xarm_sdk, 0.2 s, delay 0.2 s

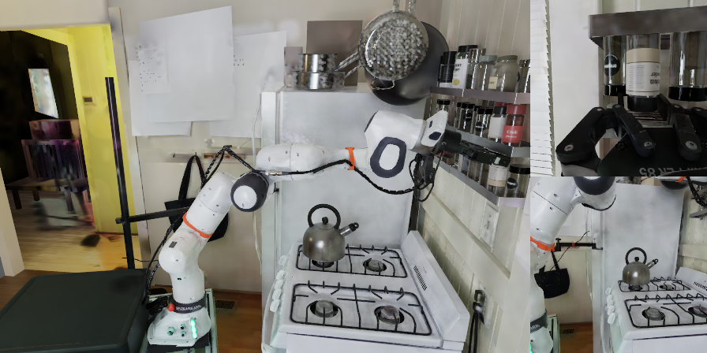R 833 -350 585, 87 -44 -25, 45 89 0, 49. Camera 78 -1101 795, 17 94 -28, 98 -18 0
arm.set_servo_cartesian([833.1, -350.2, 585.3, 179.7, 75.7, 153.0])
arm.set_gripper_position(468)

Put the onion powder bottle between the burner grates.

arm.set_servo_cartesian([836.5, -349.4, 587.0, 180.7, 74.9, 153.8])
arm.set_gripper_position(429)
